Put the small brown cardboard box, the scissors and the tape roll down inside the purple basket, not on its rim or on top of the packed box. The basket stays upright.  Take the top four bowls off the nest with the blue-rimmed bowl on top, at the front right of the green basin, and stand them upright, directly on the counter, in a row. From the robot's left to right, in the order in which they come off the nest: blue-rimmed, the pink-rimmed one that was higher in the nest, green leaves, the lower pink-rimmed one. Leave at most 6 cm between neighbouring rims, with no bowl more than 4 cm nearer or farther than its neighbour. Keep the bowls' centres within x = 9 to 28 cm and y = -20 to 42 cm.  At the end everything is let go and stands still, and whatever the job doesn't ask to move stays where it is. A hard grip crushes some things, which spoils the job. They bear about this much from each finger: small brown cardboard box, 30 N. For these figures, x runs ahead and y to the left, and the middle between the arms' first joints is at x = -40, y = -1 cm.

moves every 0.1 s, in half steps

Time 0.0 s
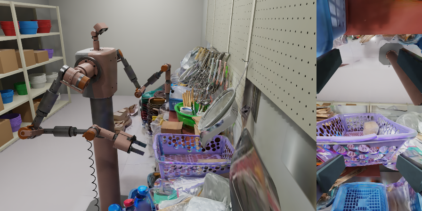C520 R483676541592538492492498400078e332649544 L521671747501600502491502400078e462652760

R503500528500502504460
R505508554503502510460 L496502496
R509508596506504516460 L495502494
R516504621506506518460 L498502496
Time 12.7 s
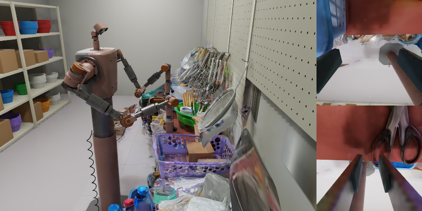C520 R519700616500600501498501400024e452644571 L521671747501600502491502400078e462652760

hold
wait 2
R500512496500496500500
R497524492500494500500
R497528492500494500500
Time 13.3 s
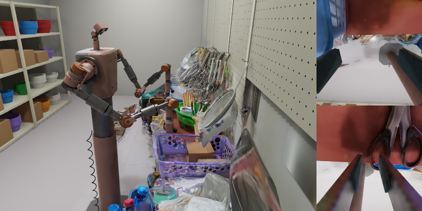C520 R519703615501600500501500400024e452645570 L521671747501600502491502400078e462652760

R497528494500494500500
R498526496
R498524498e507498487
R500512500e509494489
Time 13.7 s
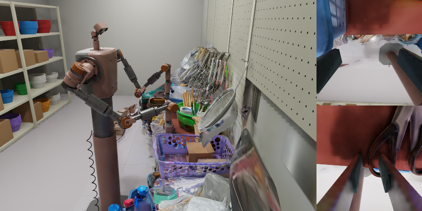C520 R518708615500600501503501400024e451646569 L521671747501600502491502400078e462652760

R500504496
hold
hold
R502500500498500500476
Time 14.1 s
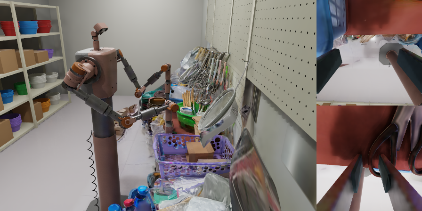C520 R519708614500600501503501400017e451646568 L521671747501600502491502400078e462652760

R502500500498500500476
R500502500500500500490
R498500500500500500490
R500500500500500500490
R492480505
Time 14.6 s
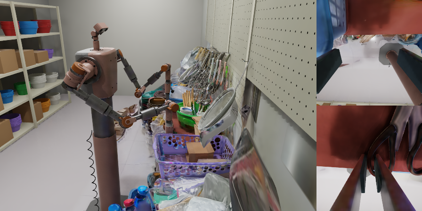C520 R519708614500600500503500400011e452646568 L521671747501600502491502400078e462652760

R481458508
R481436510
R485424510
R485402508
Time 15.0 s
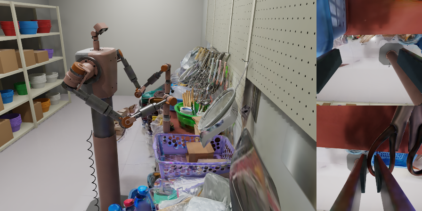C520 R514696615499600499503499400010e453645568 L521671747501600502491502400078e462652760

R487380507e534466497
R491380509e538460500
R493388507
R494416505
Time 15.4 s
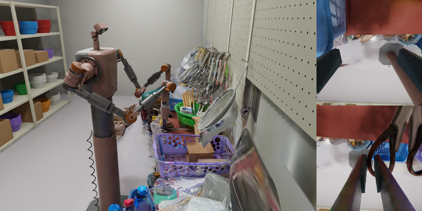C520 R511674617499600499503499400010e459639568 L521671747501600502491502400078e462652760

R496438504
R498468502
R500490500
hold
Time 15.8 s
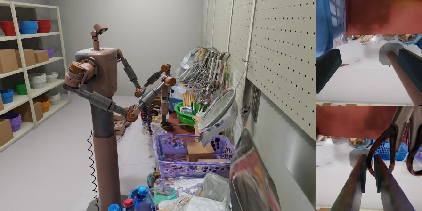C520 R511668617500600499503499400010e461636568 L521671747501600502491502400078e462652760

hold
R505498473500510500490
R513498447500518500490
R521500408500528500490
R527500381500536500490
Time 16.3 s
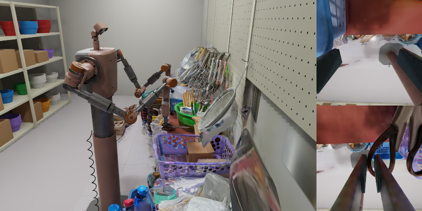C520 R514667604500600500488500401010e460637562 L521671747501600502491502400078e462652760

R529500361500542500490
R530500356500542500490
R530504356500544500490
R529508361500548500490
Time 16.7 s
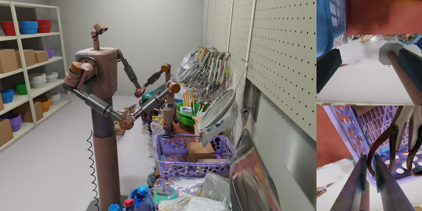C520 R520667576500600500458500409010e458638547 L521671747501600502491502400078e462652760

R525540383500534500490e475516454
R521572402500518500490e468526465
R510606433500510502490
R506626453500506502490
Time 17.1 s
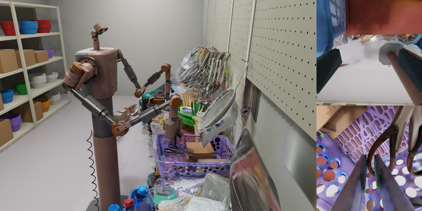C520 R525683558501600500446501416010e452643540 L521671747501600502491502400078e462652760

R500616478
R495596492
R496572498
R498556498
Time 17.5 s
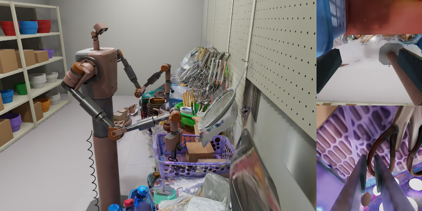C520 R524701557500600500446501416010e447648539 L521671747501600502491502400078e462652760

R498540500
R498530500
R500516500
R500506500
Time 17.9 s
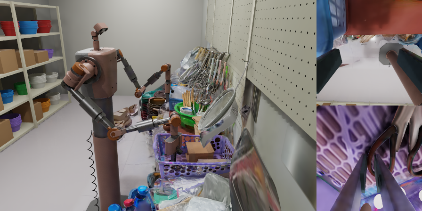C520 R524706557500600500446500416010e446649540 L521671747501600502491502400078e462652760

hold
hold
R500500500500500500520
R500500500500500500520
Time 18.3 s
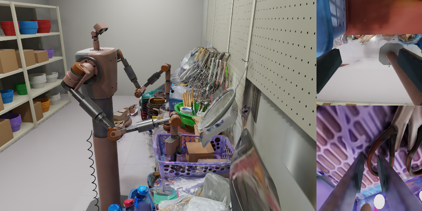C520 R524706557500600500446500416024e446649540 L521671747501600502491502400078e462652760

R500500500500500500510
hold
hold
hold
R500476500
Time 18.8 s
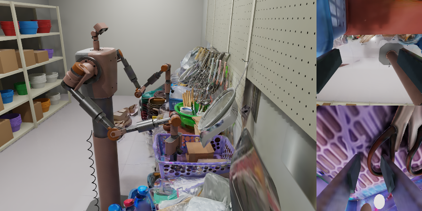C520 R524706557500600500446500416030e446648540 L521671747501600502491502400078e462652760

R500450500
R501430506
R501420512500498496500
R500408538501484490500
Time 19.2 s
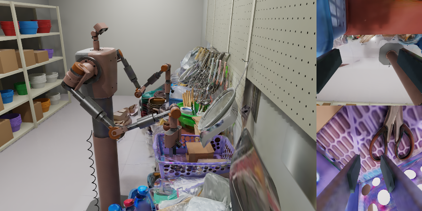C520 R523693559500600500448500415030e449646540 L521671747501600502491502400078e462652760

R498400560501472488500
R498396579501468486500
R498394587500468484500
R495414597502460480500
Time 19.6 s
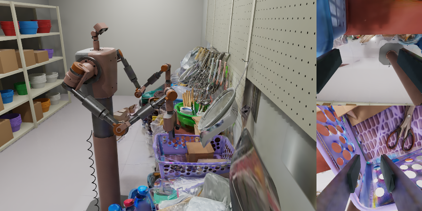C520 R523672574511599502469505405030e452644544 L521671747501600502491502400078e462652760

R494434605502454478500
R492462609502450476500e496510543
R493480613501444474500e488518539
R491492619501444474500
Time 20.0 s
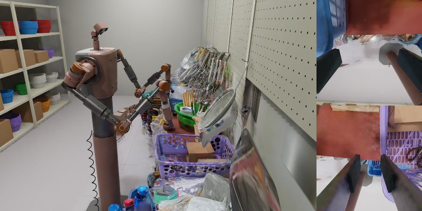C520 R522664597527596510508508401030e452645551 L521671747501600502491502400078e462652760

R490498622502444476500
R488504622502442476500
R489510618501442474500
R488520622502458480500
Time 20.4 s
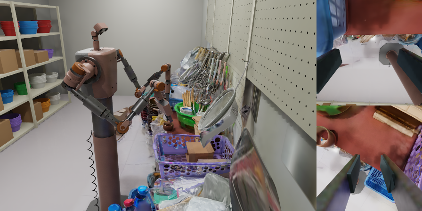C520 R521665621537590524548503412030e450648556 L521671747501600502491502400078e462652760

R486530626501472488500
R486540630501480492500
R486550628499486494500
R486552622500488496500
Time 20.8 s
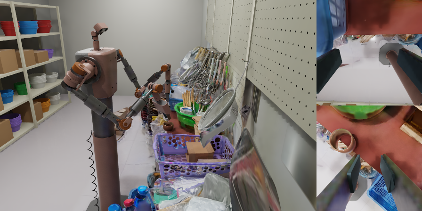C520 R519673647539587530560501420030e448649567 L521671747501600502491502400078e462652760

R487548616500488496500e505490550
R496548585500492498500e511486529
R504548558500494498500
R509540533
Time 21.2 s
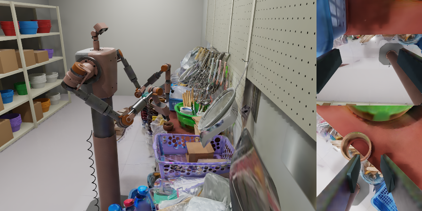C520 R518683663539586532564501423030e448648574 L521671747501600502491502400078e462652760

R512534517
R511528511e516488494
R509524507e519486492
R506514501
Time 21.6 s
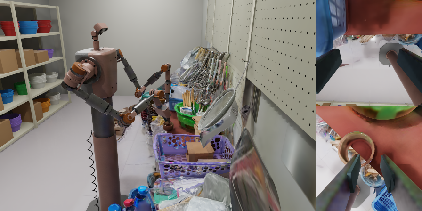C520 R520688666538586533564501423030e449647574 L521671747501600502491502400078e462652760

R502506500
hold
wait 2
R513516505
R523532510
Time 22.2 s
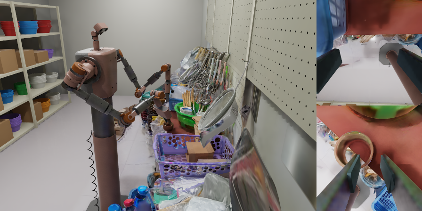C520 R521691666538586533564501423030e450646575 L521671747501600502491502400078e462652760

R527546513
R526550518e510486517
R519542514e511486513
R515530509
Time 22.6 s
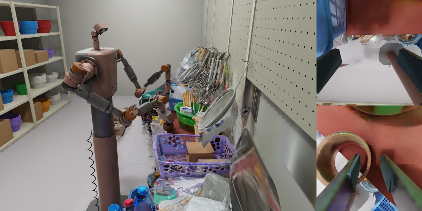C520 R526699669539586532563500423030e451645578 L521671747501600502491502400078e462652760

R511522507
R509520507
R505512506
R500504502
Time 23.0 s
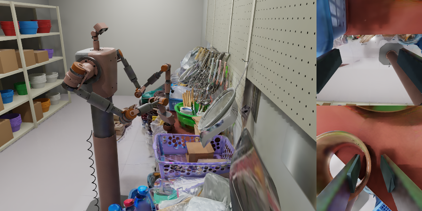C520 R528702670539587532563500423030e451644579 L521671747501600502491502400078e462652760

hold
hold
hold
R500500500500500500470
R500500500500500500470
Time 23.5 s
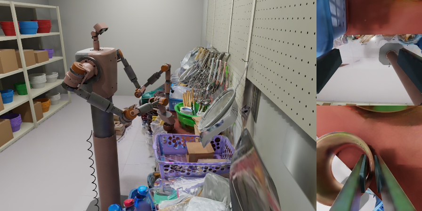C520 R528702670539587532563500423010e451644579 L521671747501600502491502400078e462652760

R500500500500500500489
R500500500500500500492
R500500500500500500492
R500500500500500500492
R500474498
R500450496
